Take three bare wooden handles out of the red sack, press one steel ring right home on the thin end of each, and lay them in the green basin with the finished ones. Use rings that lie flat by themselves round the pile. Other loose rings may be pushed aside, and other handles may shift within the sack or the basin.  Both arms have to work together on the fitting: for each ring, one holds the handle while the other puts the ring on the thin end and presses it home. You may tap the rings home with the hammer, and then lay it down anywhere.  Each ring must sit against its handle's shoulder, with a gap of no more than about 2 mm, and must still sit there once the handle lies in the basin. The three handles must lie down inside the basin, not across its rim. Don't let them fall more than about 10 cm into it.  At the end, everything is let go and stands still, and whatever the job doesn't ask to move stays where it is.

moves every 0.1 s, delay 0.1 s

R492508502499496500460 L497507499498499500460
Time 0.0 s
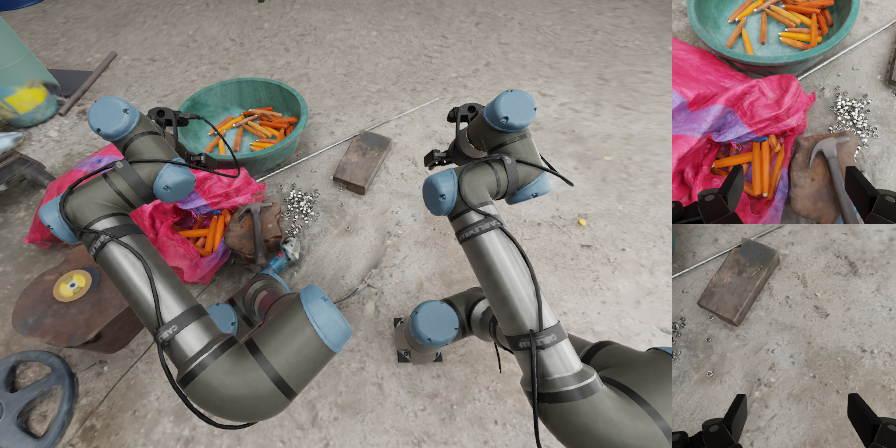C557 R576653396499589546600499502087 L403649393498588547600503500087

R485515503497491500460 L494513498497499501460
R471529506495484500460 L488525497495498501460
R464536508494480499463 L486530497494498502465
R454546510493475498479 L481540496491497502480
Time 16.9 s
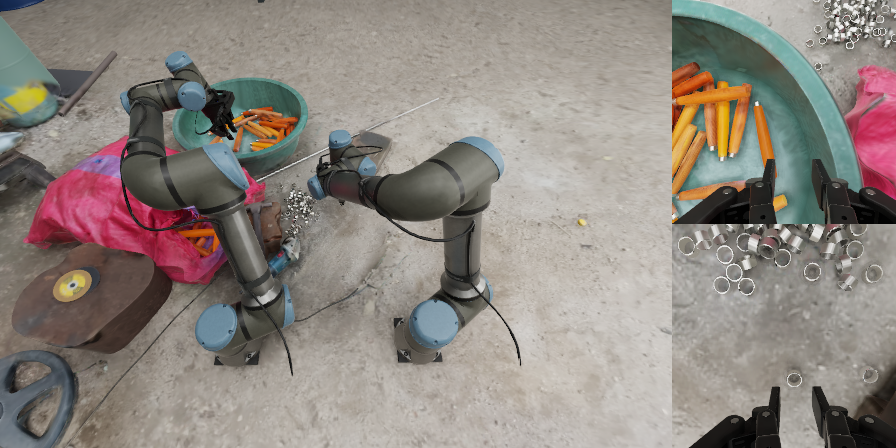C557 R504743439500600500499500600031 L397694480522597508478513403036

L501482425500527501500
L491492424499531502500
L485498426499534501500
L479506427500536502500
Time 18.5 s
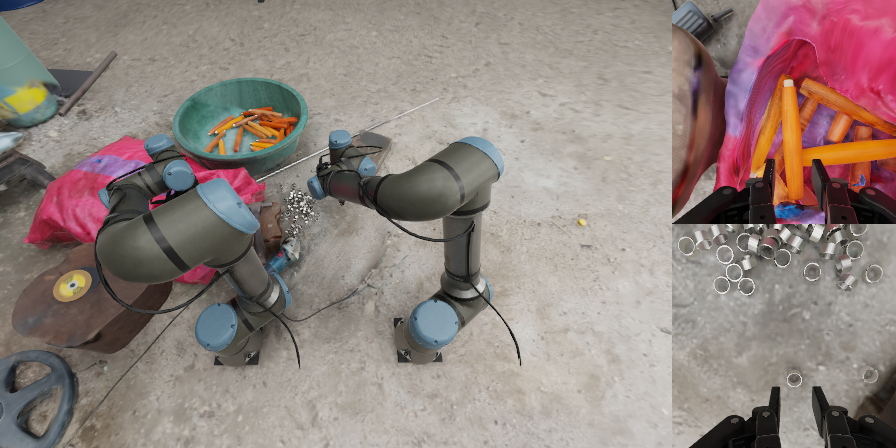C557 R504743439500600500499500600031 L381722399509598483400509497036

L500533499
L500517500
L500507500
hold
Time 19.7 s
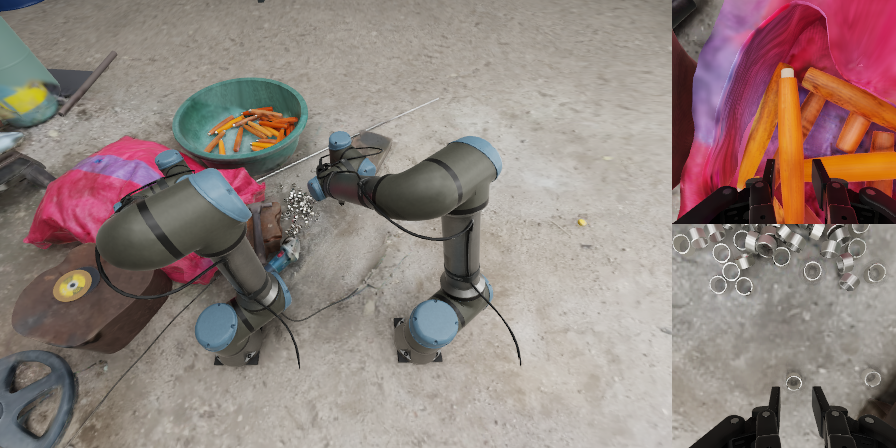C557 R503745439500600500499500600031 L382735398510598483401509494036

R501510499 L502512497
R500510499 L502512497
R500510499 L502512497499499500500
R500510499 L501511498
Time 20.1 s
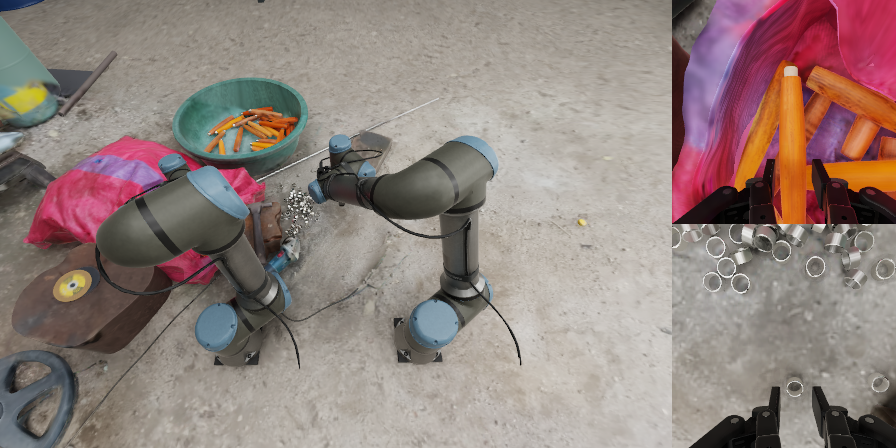C557 R504748439500600500499500600031 L382738398510598482401509492036

R500510499 L501511498
R500510499 L501511497
R500510500 L502511497
R500507500 L501507497
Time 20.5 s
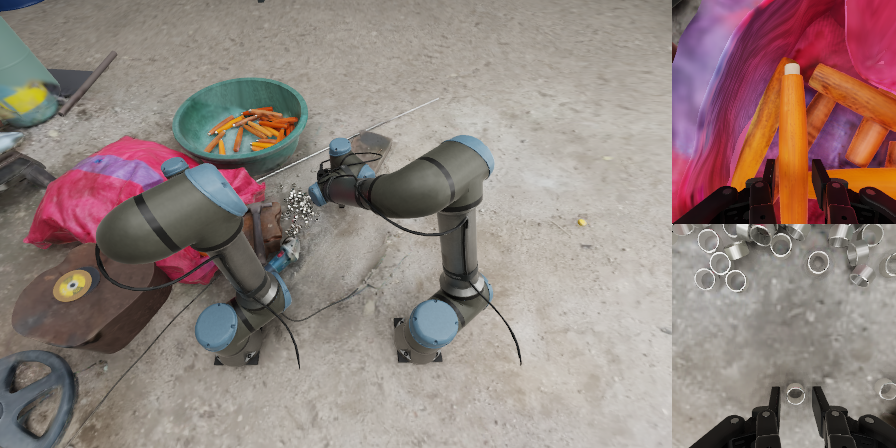C557 R504751439500600500499500600031 L383742397510598482401509492036

R501504499 L500504498
hold
hold
hold
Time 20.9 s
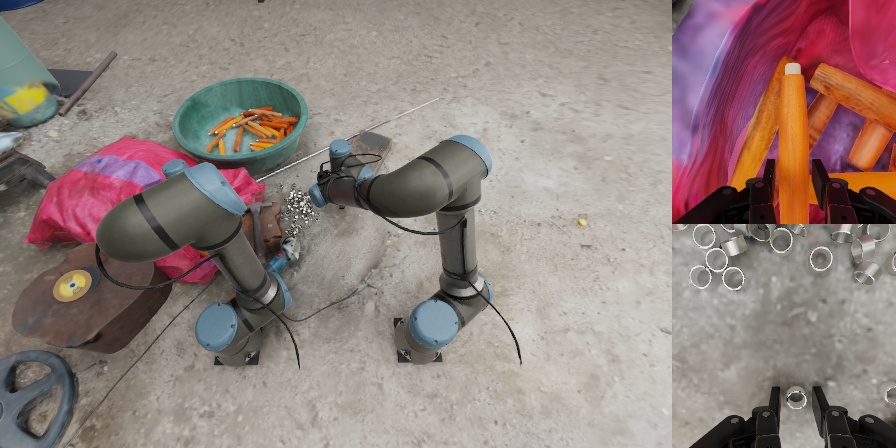C557 R504753439500600500499500600031 L383743397510598482401509492036

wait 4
R500499500500500500468 L500500500500500500464
R500499500500500500468 L500500500500500500464
R500499500500500500471 L500500500500500500466
R500499500500500500483 L500500500500500500473
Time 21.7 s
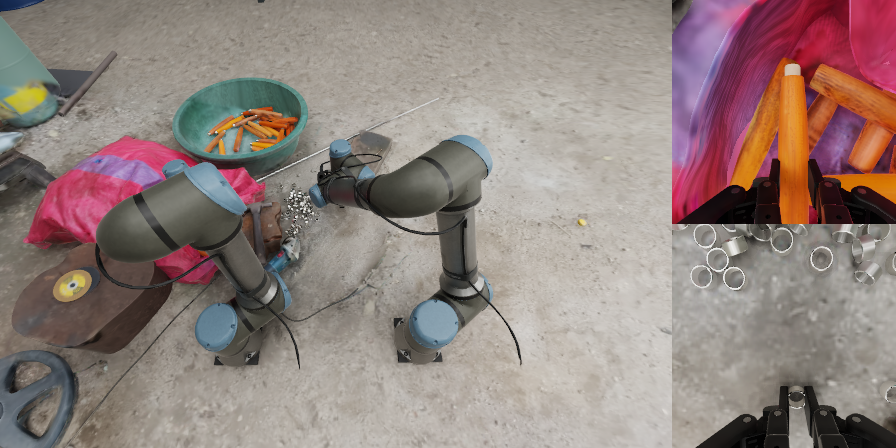C557 R504753439500600500499500600017 L383743397510598482401509492026

R500500500500500500483 L500499500500500500474
R500500500500500500483 L500499500500500500474
R500490500 L499493499495500503490
R500481500 L498487497489500506490
R498465501 L497479496482500508490
R497458501500500502490 L497476494479501509490
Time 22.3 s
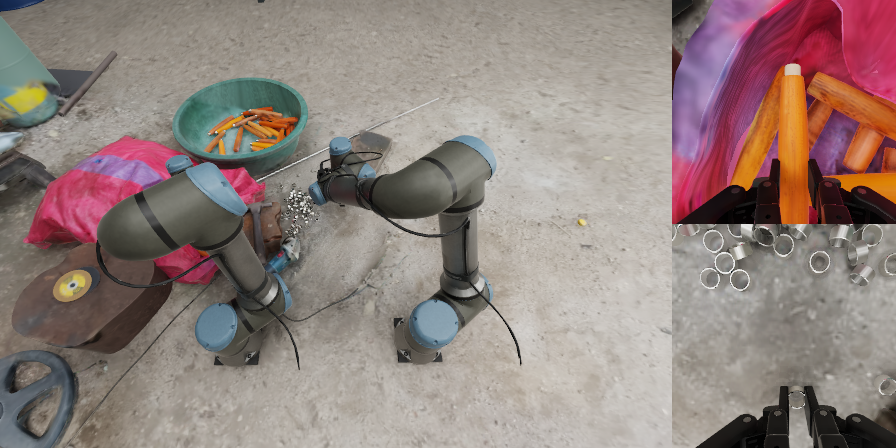C557 R504748438500600500499500600017 L382740396506596473400504491026

R493449502500500504490 L499471492473503505490
R491447502500500506490 L502469489469504501490
R484443503501500510490 L506466486465503496490
R480441502501500513490 L509466484464502495490
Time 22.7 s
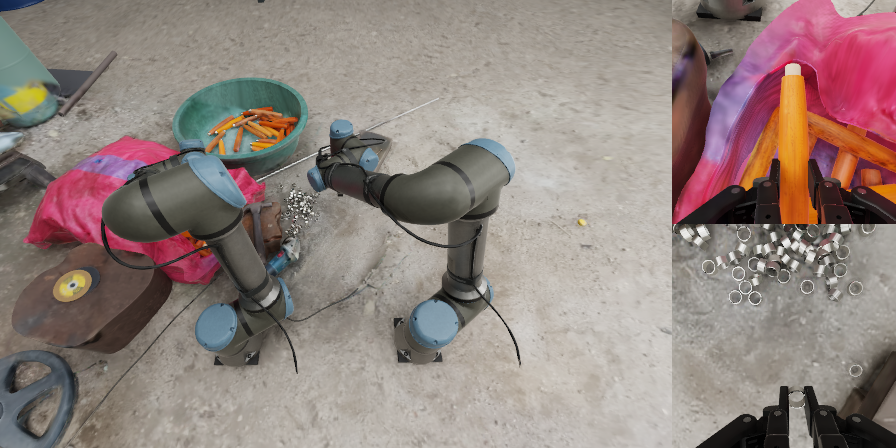C557 R501731439495600499499500600017 L382730392501581441400498495026

R475439503501500517490 L513458490472495494490
R473439503500500518490 L515451497481488496490
R472439504500500518490 L519442504494480498490
R471439503500500518490 L520440507500478499490
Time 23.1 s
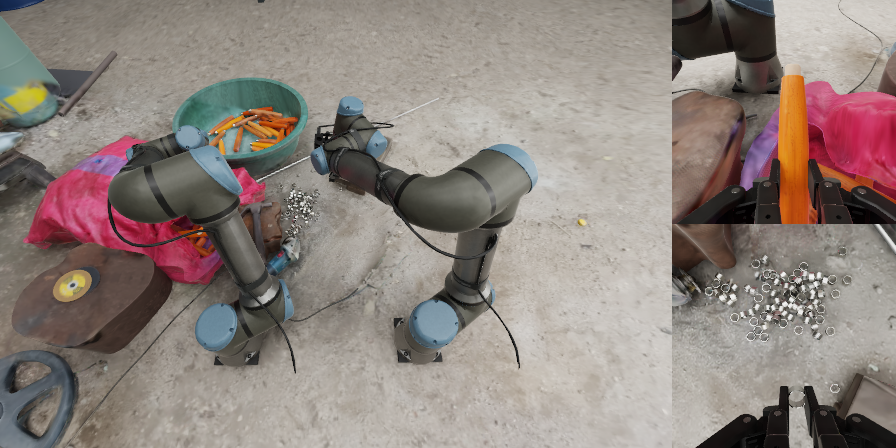C557 R493709439475597499499500600017 L387714389513557419401503486026

R472438503501500518490 L524442516503473500490
R472438503501500519490 L527445523502470501490
R472437504501500518490 L534461539500465501490
R472438504500500518490 L539474550499462501490
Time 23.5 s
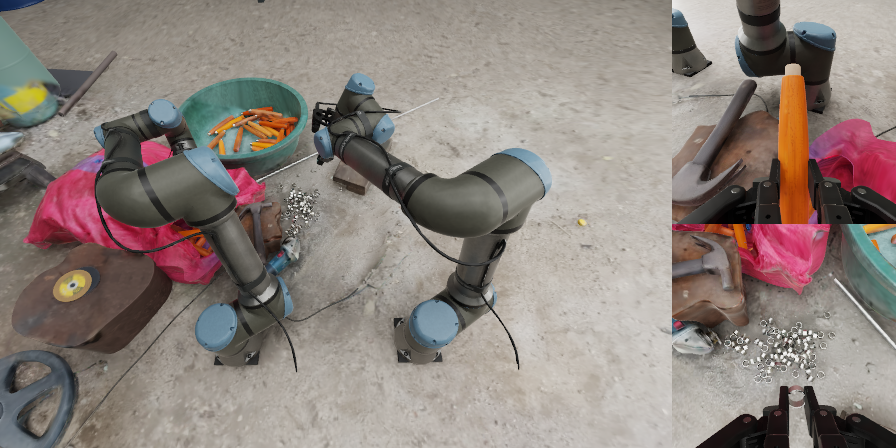C557 R482686440453588499499500600017 L396694395540558429412503453026

R472438503500500518490 L542484558498459500490
R472438503500500519490 L542484558498459499490
R467449503501500517490 L542484559498459499490
R461460503501500515490 L542483560498459499490
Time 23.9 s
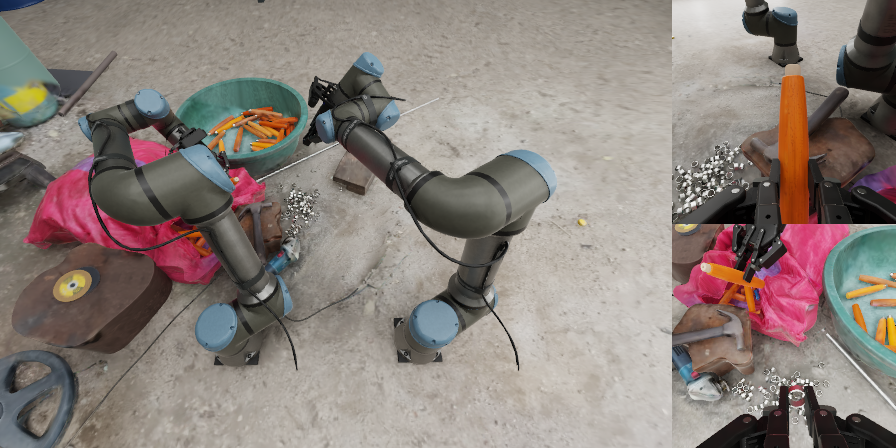C557 R472664441434575499499501600017 L411687416570557456446502416026

R460487502500500509490 L538484554498462499490
R462504502500500505490 L535485548499466499490
R471515501 L526488536499475499490
R477515501 L521491527499482499490
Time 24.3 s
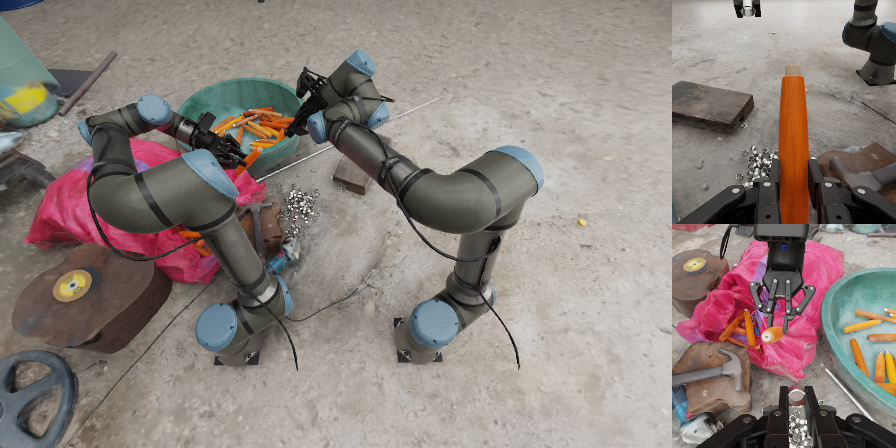C557 R458659441426567499499500600017 L423682436583555491489500401026

R488510500 L510495514500491499490
R494506500 L506498505500496500490
R499502500 L501499500
hold
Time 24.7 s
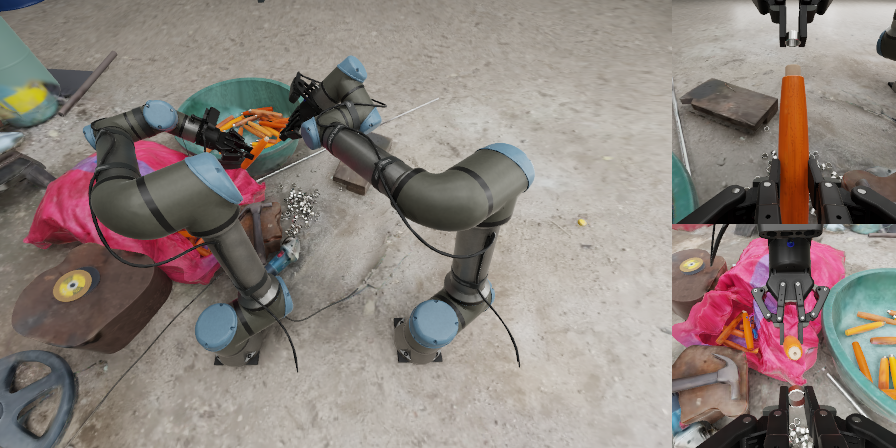C557 R454662441426567499499500600017 L427681441584554501501500400026

hold
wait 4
R494500500500500499490
R489499500500500497490
R484498500500500496490
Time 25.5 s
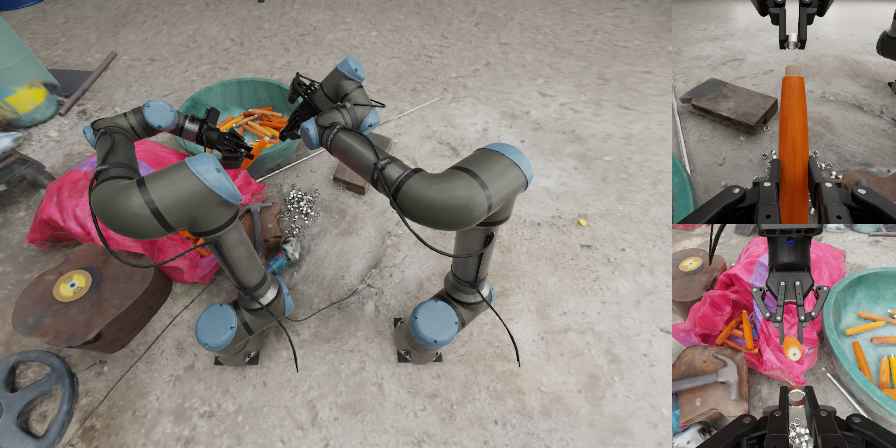C557 R453662441426568499499500600017 L427680441584555501501500400026

R484497501500500496490
R484498501500500496490
R485498501499500496490
R487500500499500497490
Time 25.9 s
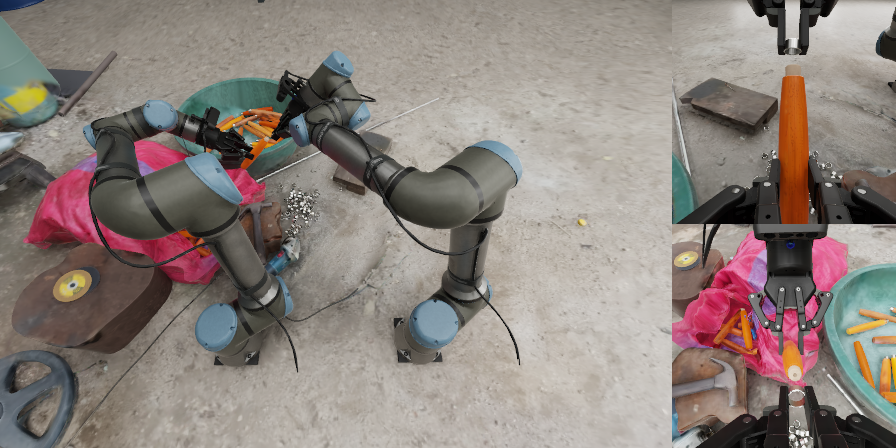C557 R447661441430571499499500600017 L427680441584555501501500400026

R490502500
R493504500
R495504500
R495504500
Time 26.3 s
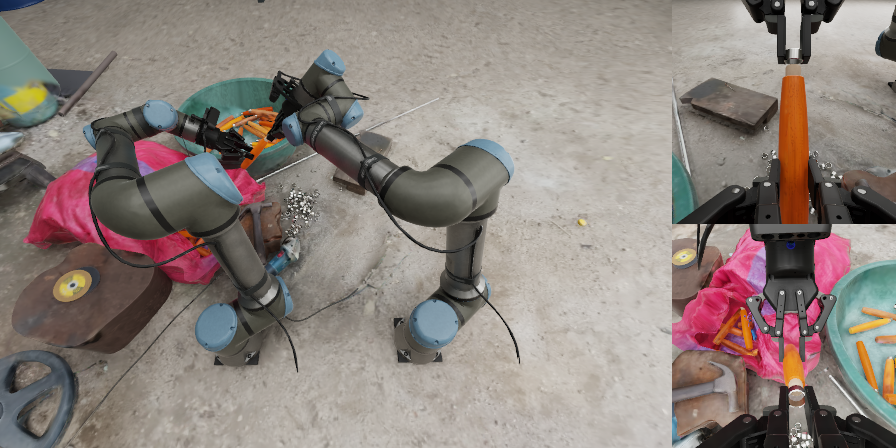C557 R444662441431573499499501600017 L427680441584555501501500400026

R495504500
R495506500
R495507500
R495508499
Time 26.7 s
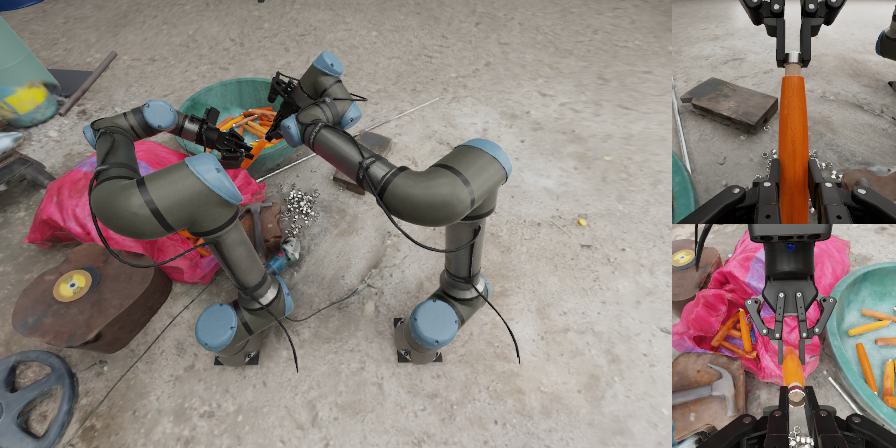C557 R442662441431572499499500600017 L427681441584555501501500400026

R495510499
R494512499 L502499500
R494512499 L502499500
R496509499
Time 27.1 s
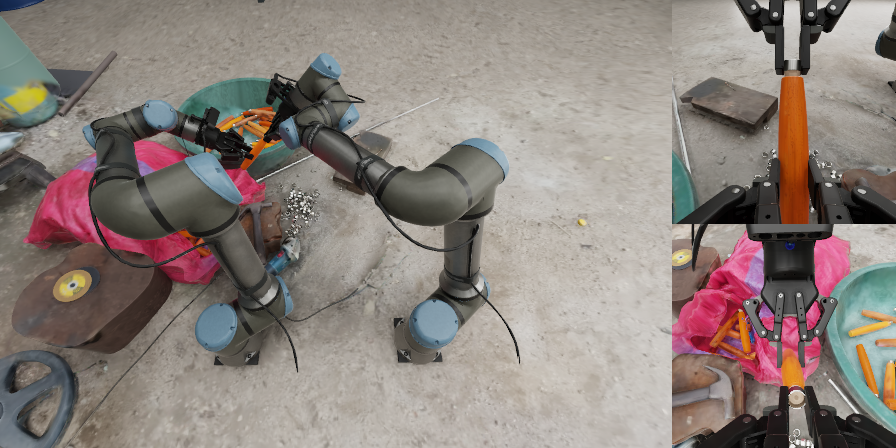C557 R440664441431572499499500600017 L427681441584555501501500400026

R499505499
R499505499
R499505499
R499505499
R499505499
R499505499
R499505499
R499505499500500499515
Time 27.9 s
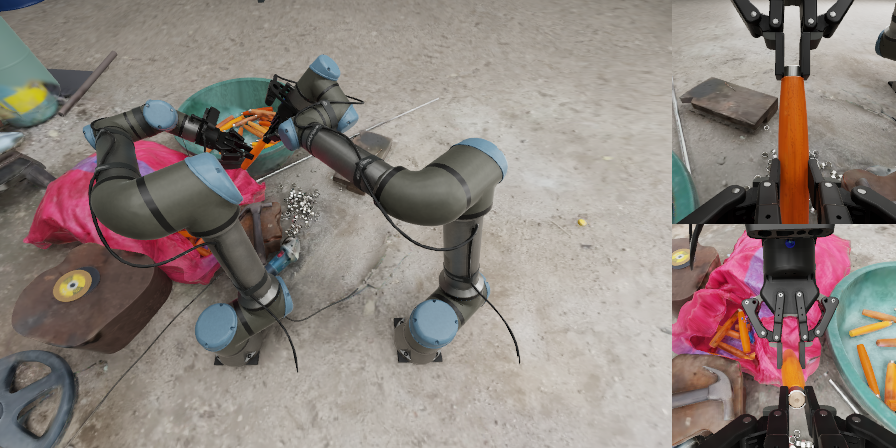C557 R440665441431572499499500600017 L427681441584555501501500400026

R499505499500500499515
R507497499499500499515
R514488498499499499507
R526484503500493496500 L492501508500500505490
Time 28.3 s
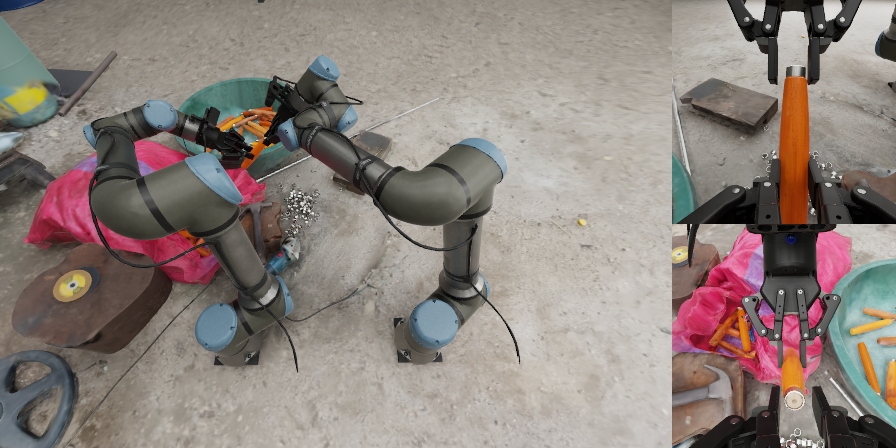C557 R441665441432573499499501600031 L427680441584555501501500400026

R530485507501486494500 L484502516500500511490
R523508513502476489500 L470505530500500521490
R512529516502470486500 L463507538500500526490
R504545519505466484500 L457511549501500530490
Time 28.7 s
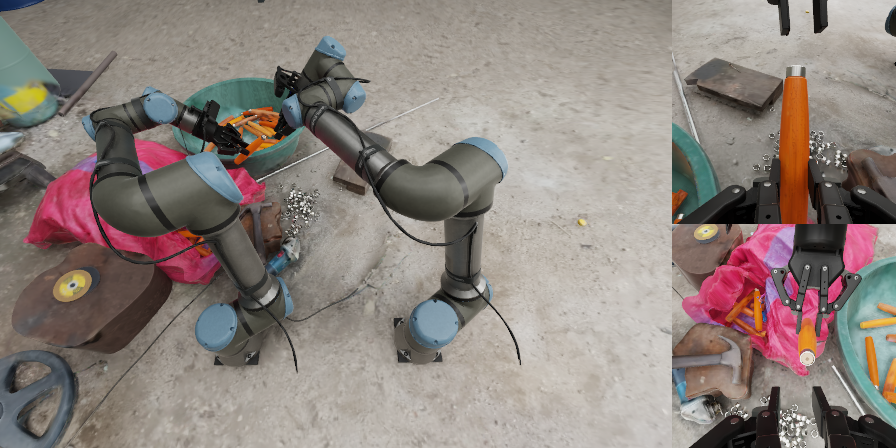C557 R450664444441579487478500598031 L420681448573568501501500400026

R503546520506466485500 L456515554500500531490
R502548519508466486500 L461522559500500529490
R501547519509467487500 L466526561500500525490
R501547519511467488500 L475533560500500519490
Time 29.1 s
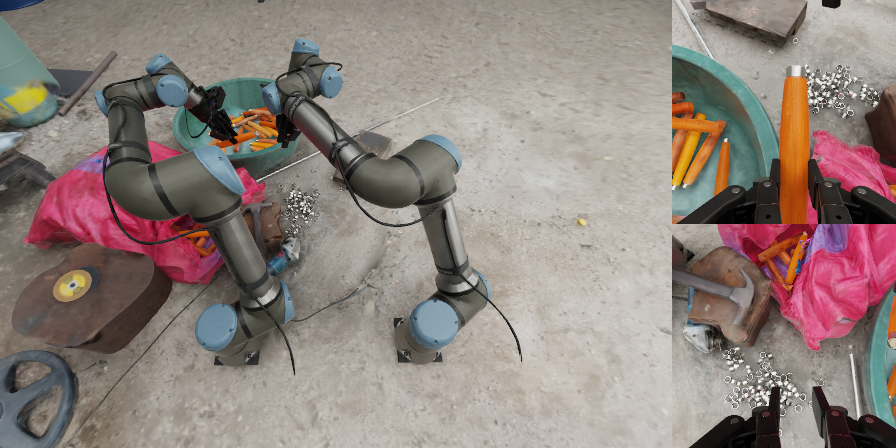C557 R450681451466590474439500580031 L404686467543590501501500400026

R501547520512466489500 L479537560500500516490
R501547520513466490500 L485546553500500512490
R501547521513466491500 L487550547500500511490
R500549521514467493500 L492557533499500507490
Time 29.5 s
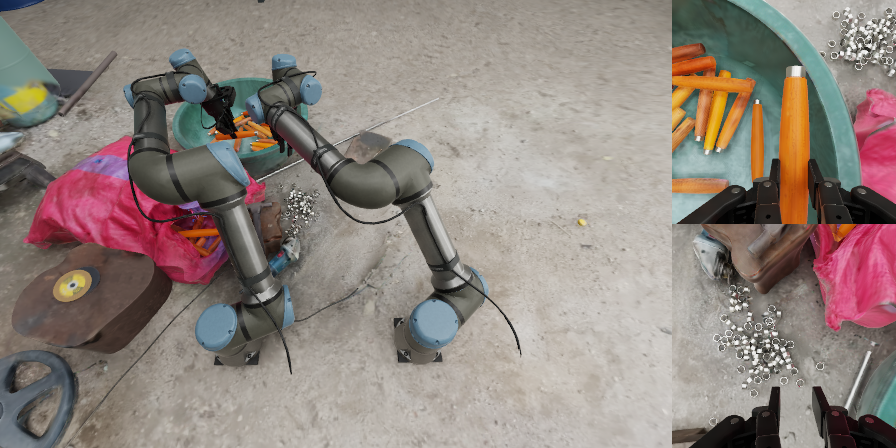C557 R450698459489597480412500547031 L397700488524597501501501400026

R501553520514467495500 L494559526499500506490
R501554516513473497500 L497561513
R500551513511478499500 L498561506
R500547508507486499500 L499559500
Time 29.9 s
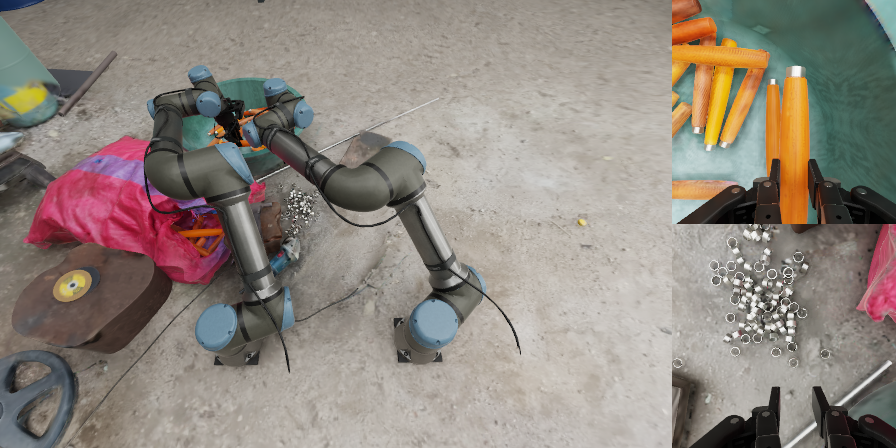C557 R450718466499600495401500510031 L394720497518598500501500400026

R500544505504490500500 L499557499
R501542502501496500500 L500546499
R501543500 L500537499
R501535500 L499520499
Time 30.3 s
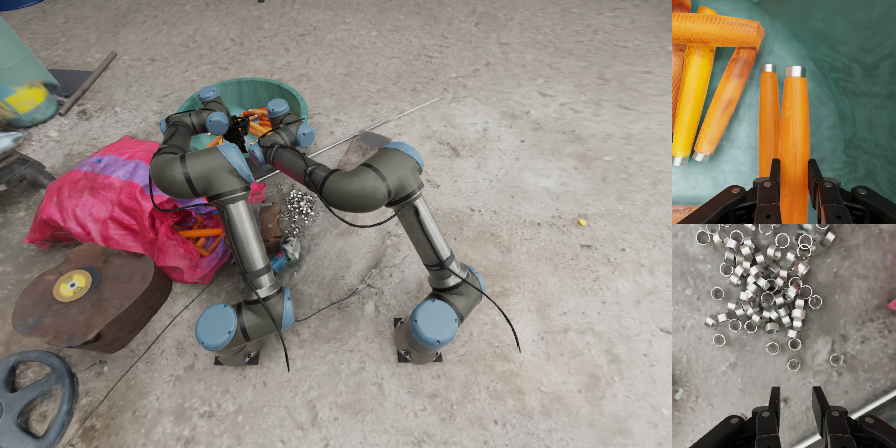C557 R450734468500600500400500499031 L394737497518598500501500400026

R501529500 L500511498
R501516500 L500504498
R501508500 L500503499
L499503499
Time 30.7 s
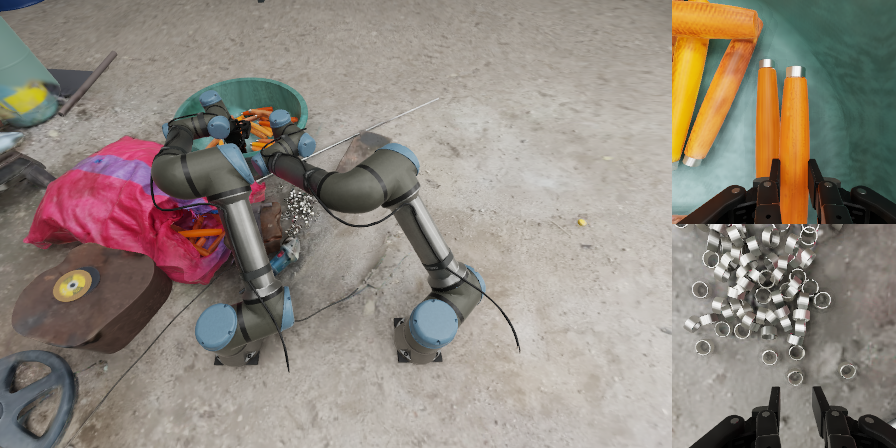C557 R450743468500600500400500499031 L394741497518598500501500400026

L499502499
L499502499
L500502499
hold
hold
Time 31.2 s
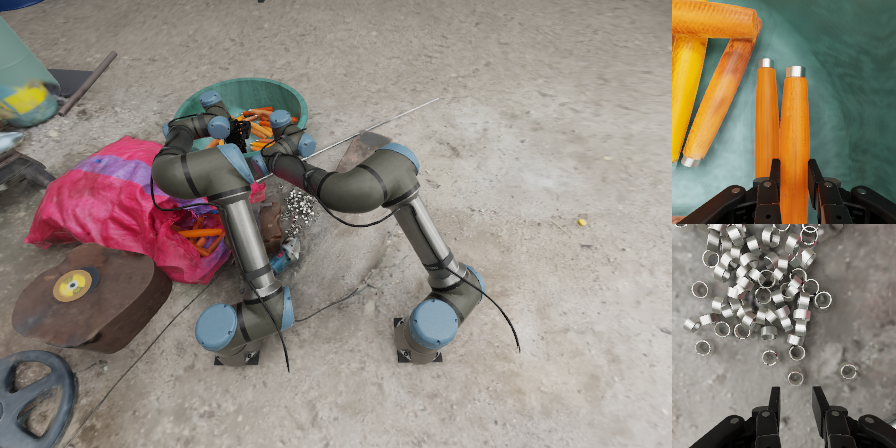C557 R450743468500600500400500499031 L394741497518598500501500400026

hold
hold
L500500500500500500514
L500500500500500500510
L500489500500500500510
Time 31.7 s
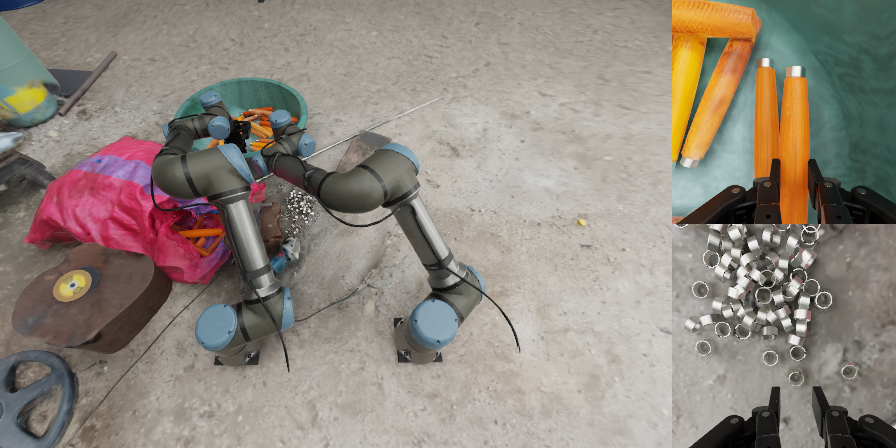C557 R450743468500600499400500499031 L394741496518598500501500400033

L500477500
L499456501
L499442502
L500430498501499500500
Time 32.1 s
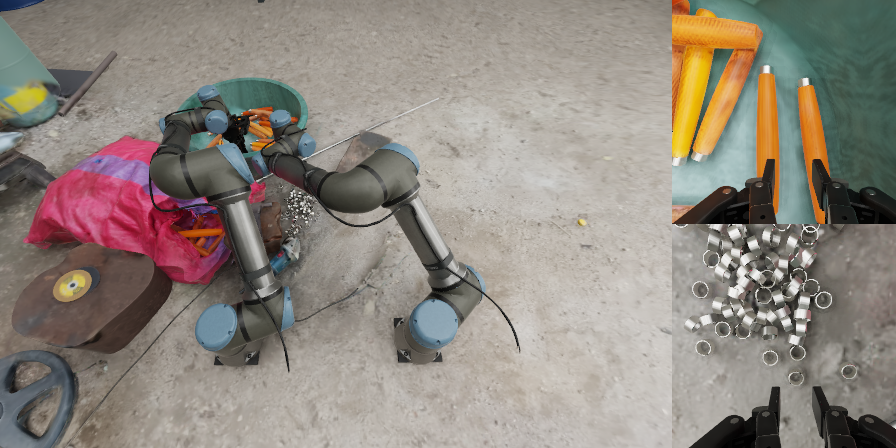C557 R450743468500600499400500499031 L394733496518598499501499400036

L501426494501498500500
L504427480501495500500
L507432470500492500500
L511444453499489499500
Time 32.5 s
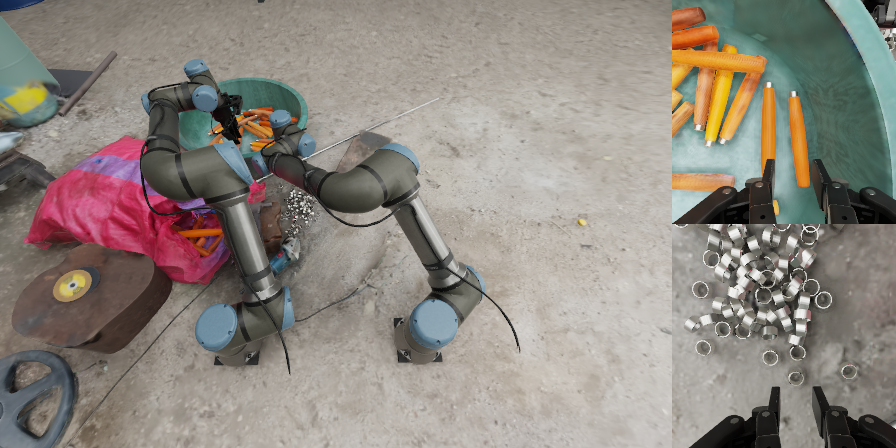C557 R450743468500600499400500499031 L395708492518598500505499400036

L512453446499487499500
L510464436500484498500
L506470434500482499500
L498480430500480498500
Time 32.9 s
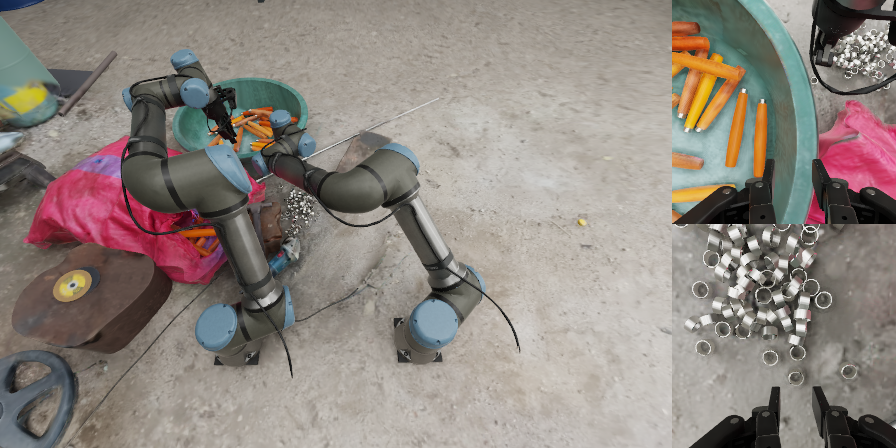C557 R450743468500600499400500499031 L400692472519598502522498403036

L492487430499480498500
L484497430499478498500
L480502431499478498500
L476506431500478498500
